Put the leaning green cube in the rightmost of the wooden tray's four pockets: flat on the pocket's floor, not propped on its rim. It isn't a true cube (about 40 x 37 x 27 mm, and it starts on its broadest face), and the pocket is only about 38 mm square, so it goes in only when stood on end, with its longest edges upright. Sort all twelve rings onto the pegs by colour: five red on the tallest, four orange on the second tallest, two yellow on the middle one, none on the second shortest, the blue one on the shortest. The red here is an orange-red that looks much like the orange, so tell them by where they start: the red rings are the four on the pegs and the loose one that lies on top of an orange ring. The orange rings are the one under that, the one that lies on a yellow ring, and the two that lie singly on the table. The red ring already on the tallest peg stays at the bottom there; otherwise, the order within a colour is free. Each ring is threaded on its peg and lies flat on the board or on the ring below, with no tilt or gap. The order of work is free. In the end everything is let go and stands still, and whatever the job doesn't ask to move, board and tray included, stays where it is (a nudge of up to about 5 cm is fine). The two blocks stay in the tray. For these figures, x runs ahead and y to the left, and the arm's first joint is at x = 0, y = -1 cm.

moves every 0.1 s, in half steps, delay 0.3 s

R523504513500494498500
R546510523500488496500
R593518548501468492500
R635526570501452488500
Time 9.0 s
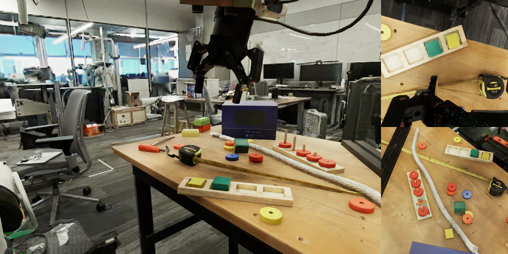C513 R511516372477597499421482558083e441414298

R666536586501436484500
R682544595503424482500
R687550598505418482500
R689550598505414482500
R687550596507418484500
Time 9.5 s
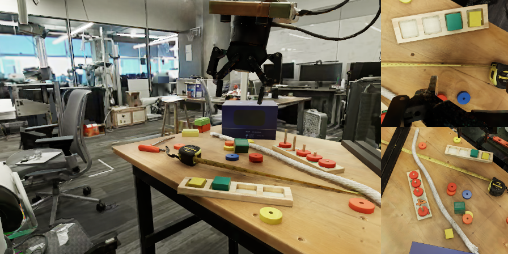C513 R527519380485599497409487538083e449416307

R686552594509422485500
R670554583507440490500
R653556574505454492500
R614552559504470494500
R583546549504482496500
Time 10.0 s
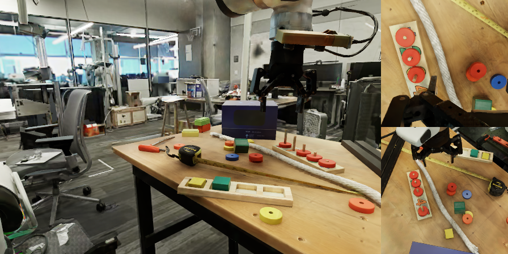C513 R559529397498600498401497486083e470427327

R552528535504490498500
R534508524504494498500
R523494519504494500500
R517488513504496500500
R513488511504496500500
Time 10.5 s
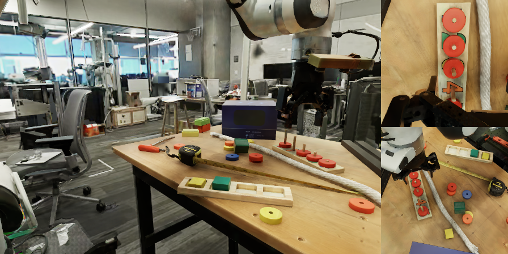C513 R572539404500600498403499476083e481437335

R511492509
R508496505
R506500504
hold
hold
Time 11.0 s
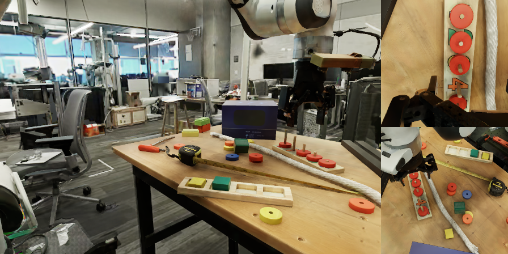C513 R574538405501600499403501475083e482438335

R496500500
R494498500
R494496498
R496496498
R496498498
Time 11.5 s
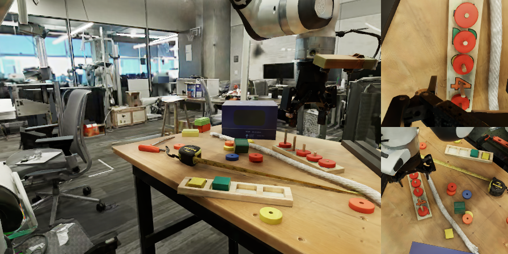C513 R575538405501600500403501474083e483439336

R496498498
hold
hold
R500518502500500500470
R500538506500500500470
R503568508500502500472
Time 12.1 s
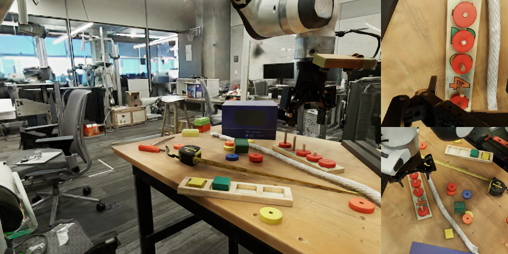C513 R575538406500600500403500474083e483439336

R505594512500502498482
R507594514502502496491
R509586511
R507560510
R506536508504502494500
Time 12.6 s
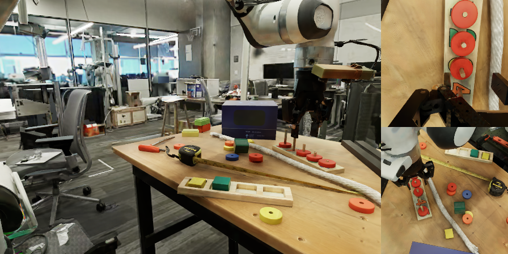C513 R574547406498600499403498474052e485442337

R505516508504502494500
R505506508504502494500
R504504506504502496500
R502504506
R502504506
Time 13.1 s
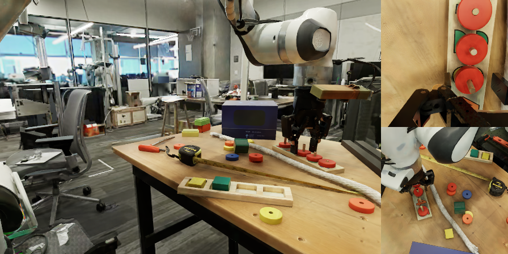C513 R574555406498600498403498474052e487445339

R502506504
R500506502502502496460
R498504500500502498460
R494502496500502500460
R494498494498502500460
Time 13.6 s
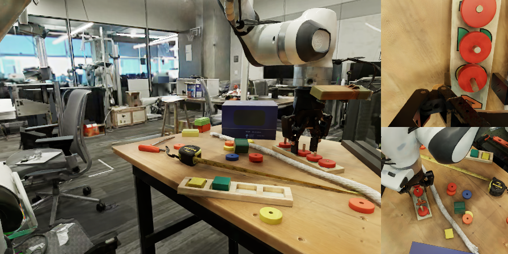C513 R575555407500600500403500474050e487445339

R492484495498502500465
R490470493498502500465
R487446491498502500465
R485426489
R483414487
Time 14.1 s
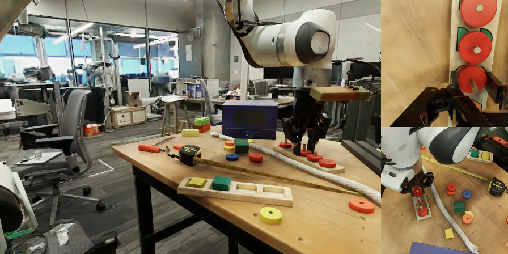C513 R575555407500600500403500474036e487445339

R479410483
R473414520
R470422558494500504490
R466452596494500502490
R469480618494500502490
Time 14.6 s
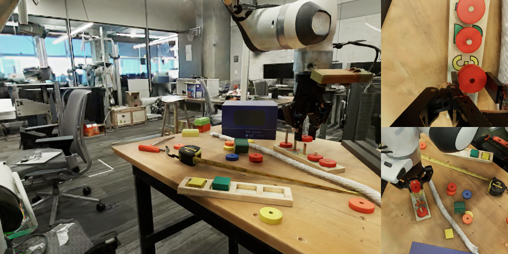C513 R575542408501600502403502475036e484441338

R484516593492502503490
R502544562490502503490
R518542527490502501490
R522528507492502501490
R522508499492502501490
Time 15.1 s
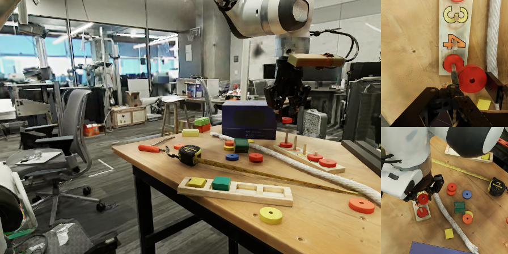C513 R567537426500600504403501474036e482443342

R520496497494502498490
R518492495494502498490
R514494493492502501490
R512496493492502501490
R510498497
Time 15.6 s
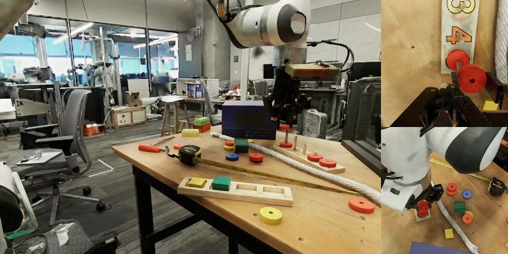C513 R568541428500600503403501474036e484447345

R508500499
R504502502
hold
hold
hold
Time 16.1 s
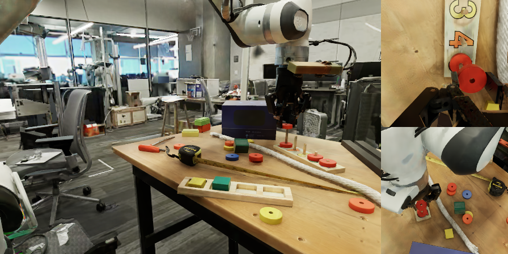C513 R570541427500600499403500475036e485449346

R496498498
R496498498
R496498498
R496498498
R496498498
R496498498
R500500500
R504502504
R504500504
R504500504
R504502504
R504502504
R504506504
R504510504
R504514502
R504516502
R504514504
R506512506
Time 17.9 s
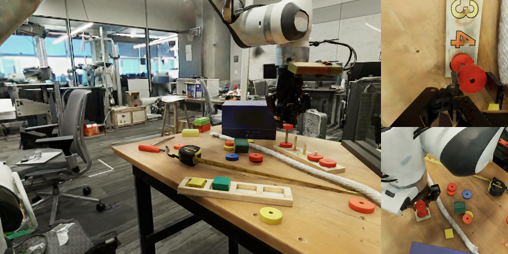C513 R570541427500600499403500475036e486450346

R508510507
R508510507
R508510507
R508510507
R508510507
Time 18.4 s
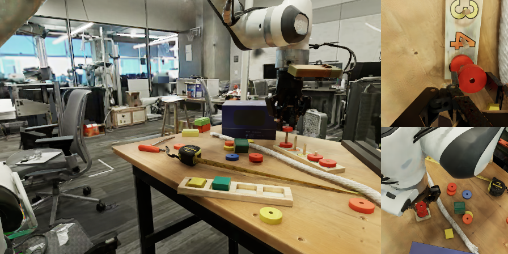C513 R570543427499600499403499475036e486450346

R508510507
R508510507
R508510505
R506510506
R504510504
R504506504
R504498504
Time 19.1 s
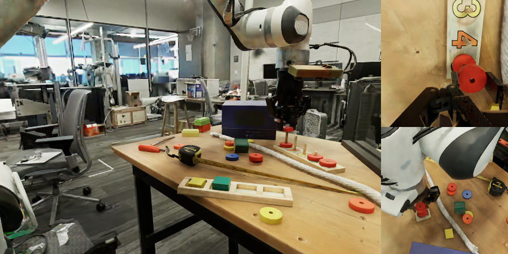C513 R571543427500600499403499475036e486451347

R504492504
R502492502
R500494502
R498496500
R498496498
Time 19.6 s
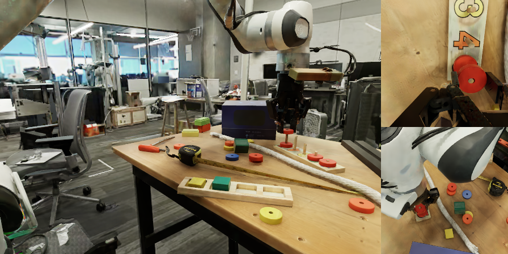C513 R571545428500600499403499475036e487452347

R498496498
R496498498
R496498498
R496498498
R496516498
R498536498
R498550496
R496562496
R498550498500500500517
R498534500500500500517
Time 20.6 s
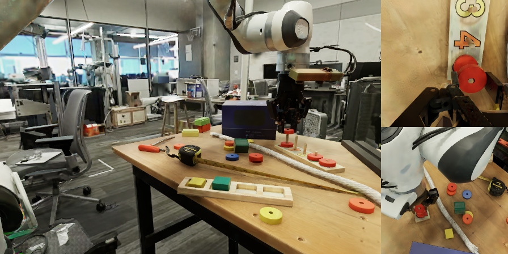C513 R572546428500600499403500475036e487453347

R498520500500500502517
R498512500500500502510
R500492496
R501474490
R511468447
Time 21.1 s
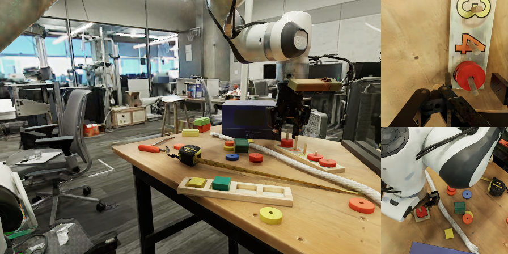C513 R571551428501600499403500475053e487453348

R520466405
R525474364500502502500
R524486344
R513502355
R502514376
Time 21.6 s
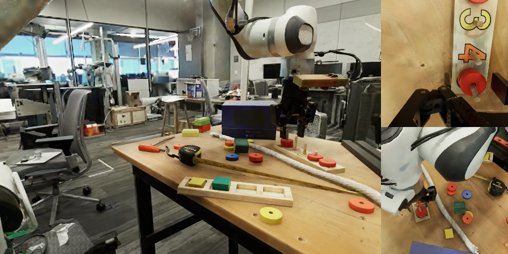C513 R576548420502600499403501477052e487450344

R487526423
R479532461502496504500
R477524487502496504500
R480514499504496504500
R484504503504496502500
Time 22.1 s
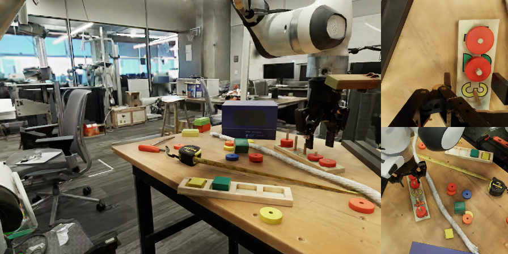C513 R581550398501600498402501479052e487443336

R486500503504496502500
R486498503504496502500
R486498503504496502500
R488498503
R490496501
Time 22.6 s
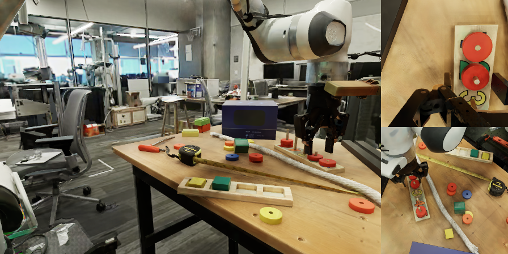C513 R580552398501600498402501479052e487443336

R494498498
hold
hold
hold
hold
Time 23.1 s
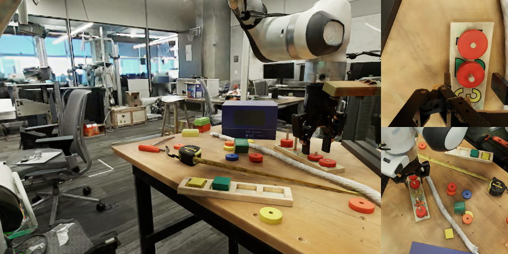C513 R578552398501600500403501477052e487442335

hold
R502508500
R502518500
R502520500
R502522500
R504516502
R504512504
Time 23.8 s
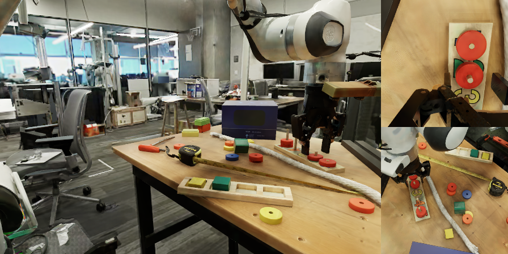C513 R578553398501600500403501477052e486441335

R506510506
R506510506
R506510504
R506510504
R506510504500498502460
R506510504500498502460
R506506504500500500460
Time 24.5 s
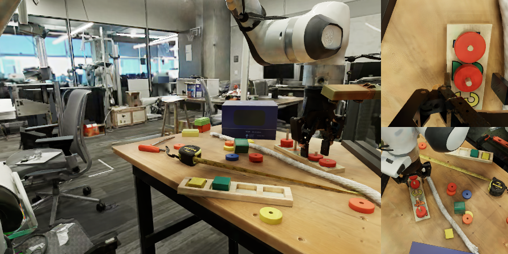C513 R578554398501600500403501477052e486441335

R504502502500500500460
R502490500500500500465
R502478500500500500465
R500460498500500500465
R496446496
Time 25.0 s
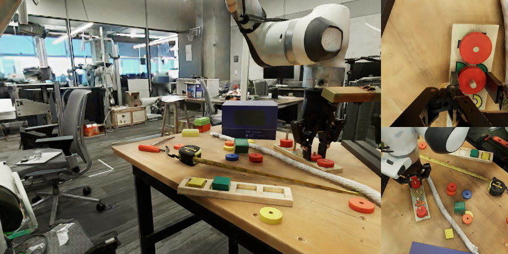C513 R577555398500600500403500477036e487442335

R492428493
R485414489
R479402517
R473396546496500504490
R464418594494502504490
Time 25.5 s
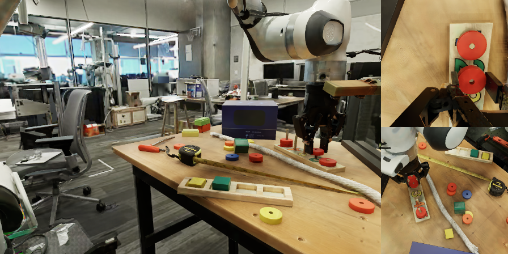C513 R579550399502600501403502477036e486441335

R456446631494504504490
R459480639492504503490
R468510630492504503490
R488534587490506501490
R501544546490508501490
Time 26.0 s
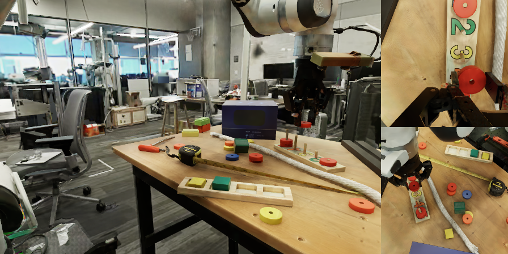C513 R573535417501600504403502474036e484441338

R509532513490508501490
R512512497490506499490
R508494494492506499490
R505486490492506499490
R503488488492506499490
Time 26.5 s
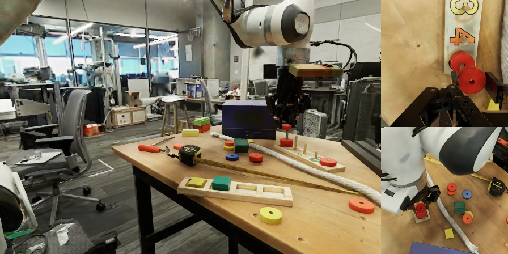C513 R570542429499600503403500474036e486449345

R501490486490506499490
R501492488492506499490
R501496492494504498490
hold
hold
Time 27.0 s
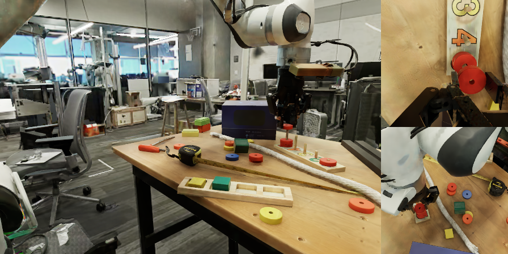C513 R571541428500600501403500476036e486450346

hold
hold
hold
hold
hold
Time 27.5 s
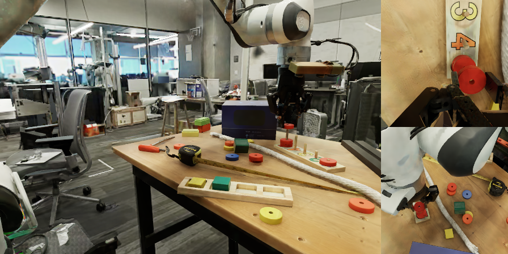C513 R571541428500600500403500477036e486450346

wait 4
R498500502
R498500504
R498500504
hold
hold
hold
R500506502
R500510502
R500512502
R500512502
R502510504
R502510504
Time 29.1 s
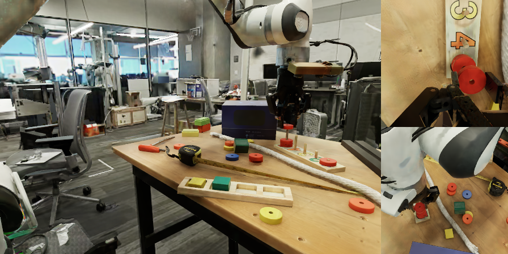C513 R571542428500600499403500477036e486451346

R504508506
R506508508
R507508510
R506510508
R506510508
R504510506
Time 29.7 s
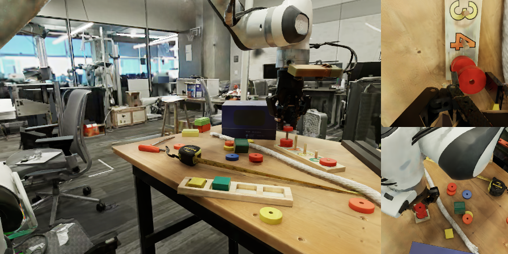C513 R571543428500600499403500477036e487451347

R504510504
R502508504
R504504504
R504500504
R504500504
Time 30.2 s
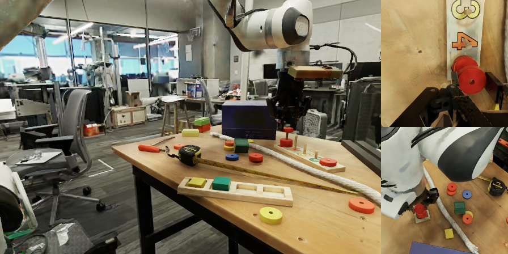C513 R571544428500600499403500477036e487452347

R502500504
R502500504
hold
hold
hold
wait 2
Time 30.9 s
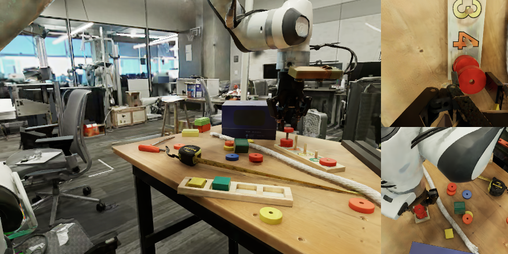C513 R572544429501600499403500477036e487453347

R496516496
R492530495
R489538491
R487542489
R487528489500500502517
R487512491500500502517
R490502493500500502517
